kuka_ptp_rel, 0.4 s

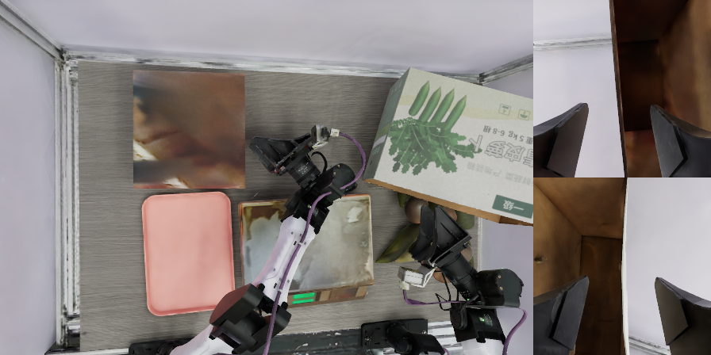R joints -11 66 30 16 -45 -116, 367 -275 201, 78 58 -24, 8 29 95, 70. L joints -40 146 112 9 -79 67, 525 99 127, 76 64 -9, -9 -3 -100, 66. Camera 455 204 852, -1 -17 -99, 0 -99 17

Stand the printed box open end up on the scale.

R: PTP_REL {A1 2.32, A2 12.21, A3 6.60, A4 6.89, A5 2.78, A6 1.32}
R: GRIP(50.7)
L: PTP_REL {A1 4.46, A2 -3.33, A3 -7.15, A4 9.32, A5 5.46, A6 5.06}
L: GRIP(51.3)
